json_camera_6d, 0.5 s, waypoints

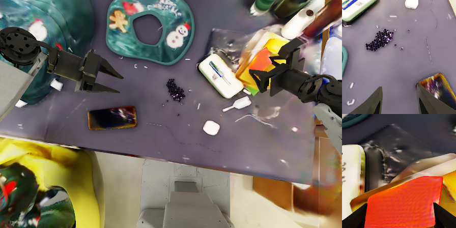R 278 -145 529, -39 -56 73, 85 -53 4, 69. L -149 -83 478, 76 26 60, -23 97 -12, 40. Camera 583, -3 -12 -99
{"right": {"position": [0.278, -0.145, 0.529], "rotation": [-0.360, -0.637, -0.681, 0.848, -0.528, 0.045], "gripper": 0.069}, "left": {"position": [-0.149, -0.083, 0.478], "rotation": [0.608, 0.048, -0.792, -0.231, 0.966, -0.119], "gripper": 0.040}}

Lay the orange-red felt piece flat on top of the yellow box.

{"right": {"position": [0.276, -0.145, 0.542], "rotation": [-0.362, -0.634, -0.684, 0.843, -0.535, 0.049], "gripper": 0.064}, "left": {"position": [-0.149, -0.083, 0.478], "rotation": [0.611, 0.042, -0.790, -0.226, 0.966, -0.123], "gripper": 0.040}}
